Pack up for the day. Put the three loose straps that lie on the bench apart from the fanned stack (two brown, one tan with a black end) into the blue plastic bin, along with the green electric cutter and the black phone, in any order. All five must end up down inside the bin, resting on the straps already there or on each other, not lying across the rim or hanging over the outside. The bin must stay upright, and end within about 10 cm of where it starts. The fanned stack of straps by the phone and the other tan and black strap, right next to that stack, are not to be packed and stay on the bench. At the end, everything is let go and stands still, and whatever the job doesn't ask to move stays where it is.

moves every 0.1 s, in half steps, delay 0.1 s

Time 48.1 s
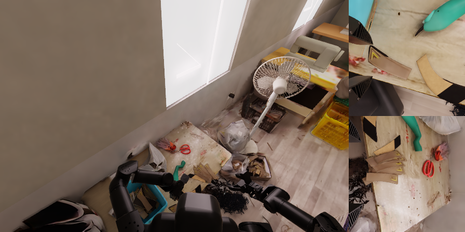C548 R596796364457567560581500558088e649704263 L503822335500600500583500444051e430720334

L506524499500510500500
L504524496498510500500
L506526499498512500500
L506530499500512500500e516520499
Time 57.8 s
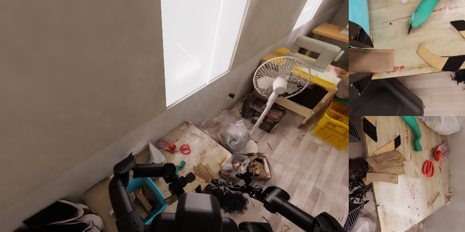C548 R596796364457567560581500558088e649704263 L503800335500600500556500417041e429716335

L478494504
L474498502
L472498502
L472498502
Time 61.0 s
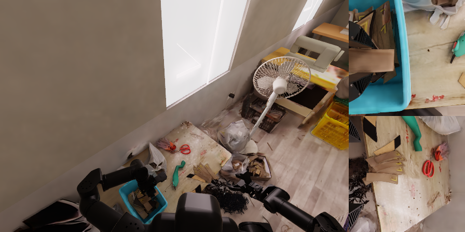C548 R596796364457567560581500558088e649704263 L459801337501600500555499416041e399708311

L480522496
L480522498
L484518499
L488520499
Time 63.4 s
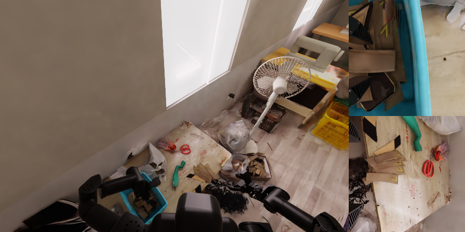C548 R596796364457567560581500558088e649704263 L448824338501600500555500416052e397713307

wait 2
L524476504
L543452510
L560428521
L564418522504500498500
L572414524504502496500
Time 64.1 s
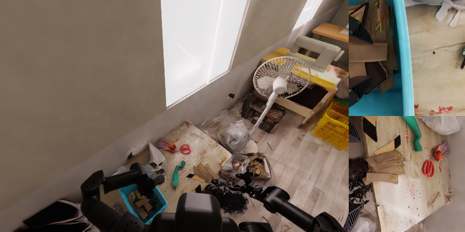C548 R596796364457567560581500558088e649704263 L457813338501600499555499416052e400711312

L570416524504502496500
L570426528506500497500
L570436526504500496500
L541464516
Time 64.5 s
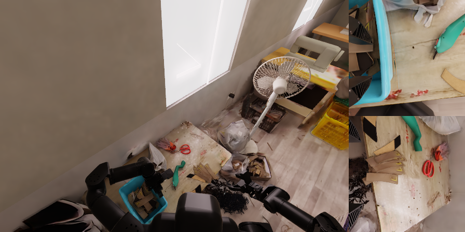C548 R596796364457567560581500558088e649704263 L471799341503600501554499416052e405707319

L509490511
L496500504
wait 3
L506508503502502498500
L516516503
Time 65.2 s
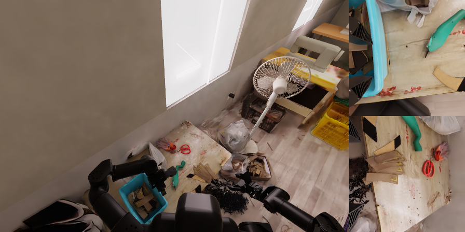C548 R596796364457567560581500558088e649704263 L476795344505600502554499416052e408705323

L524520500500504496500
L520516502
L520514502500502498500
L524516504502504496500
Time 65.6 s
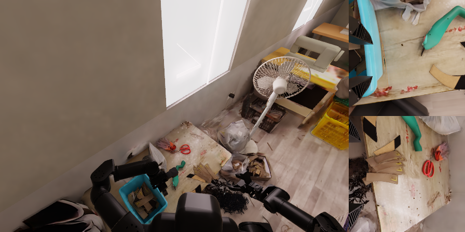C548 R596796364457567560581500558088e649704263 L480798344506600503552499415052e410708324

L526520502500504496500
L526520502500504496500
L524518504
L524516502500504496500e511502509
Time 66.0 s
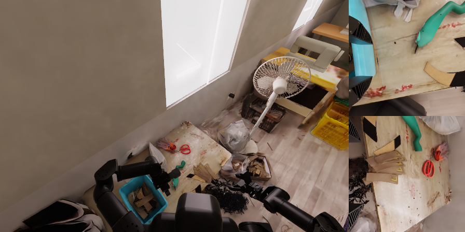C548 R596796364457567560581500558088e649704263 L484802345509600504550499413052e412710326

L524518502502504496500e513504509
L522518504502504496500
L524520502500504496500
L524520502500504496500
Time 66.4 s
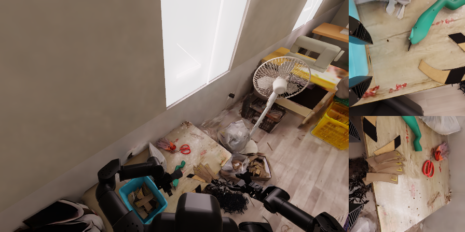C548 R596796364457567560581500559088e649704263 L488805346511599505547499412052e415711327

L524518502
L524518502500504496500
L526520502502504496500
L526520500502504496500
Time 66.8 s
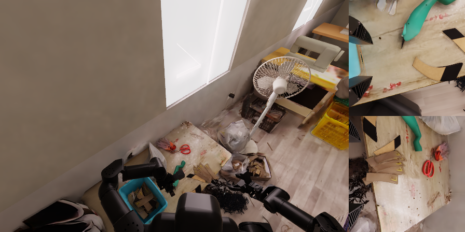C548 R596796364457567560581500559088e649704263 L492808347513599505545498411052e417713329

L524518502
L522518502500504496500
L524520502500504496500
L524520500500504496500
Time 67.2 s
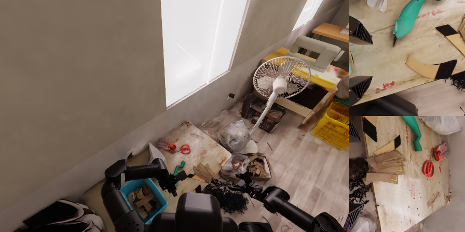C548 R596796364457567560581500559088e649704263 L497813348516598506543499410052e420716330

L526520500
L522520500500504496500
L522520502500506496500
L522520502
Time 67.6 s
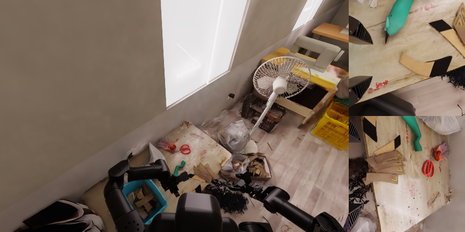C548 R596796364457567560581500559088e649704263 L502816349519598506540498408052e423719331

L526520500502504496500e516524501
L524520500502504496500e512524497
L524518498498504496500
L526518502500504496500
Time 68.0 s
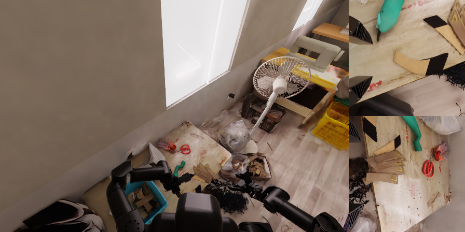C548 R596796364457567560581500559088e649704263 L506820349521598507537498407052e426722331

L524518504502502496500
L524520498500504496500
L524520500
L524520500500504496500
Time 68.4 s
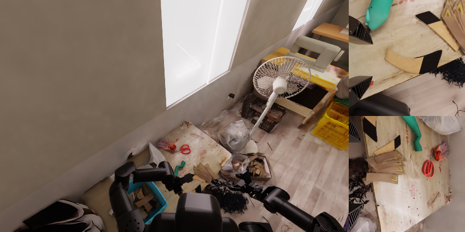C548 R596796364457567560581500559088e649704263 L511824350524597507535498406052e429725332

L524520502500504496505
L522520500500504496505
L524520500
L524520500500504498500
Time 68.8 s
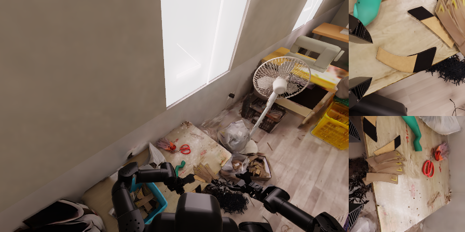C548 R596796364457567560581500559088e649704263 L515828351526596507533498405055e432727332

L524518502502504496500
L522518502502504496500e512520495
L522520498500504496500
L526520498500504496500
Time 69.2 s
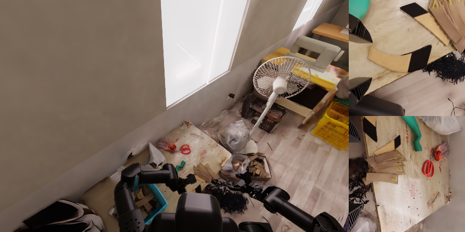C548 R596796364457567560581500559088e649704263 L519831352528596508530499405056e435729332

L526520502500504496500
L524520500
L522518500500504496500
L522518500500504496500
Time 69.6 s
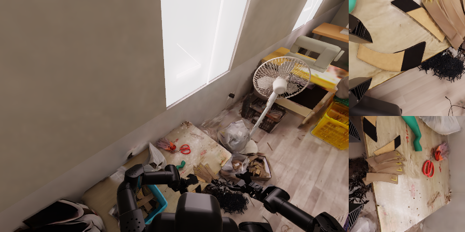C548 R596796364457567560581500559088e649704263 L524835353531595508527499404056e439732332

L518518500500504498500
L520516500
L518514500502502498500
L518512500502504496500
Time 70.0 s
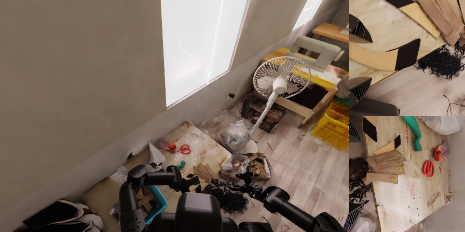C548 R596796364457567560581500559088e649704263 L527838353532594507525499403056e442733333

L514510499
L510510499
L512510499
L512508497500502498500
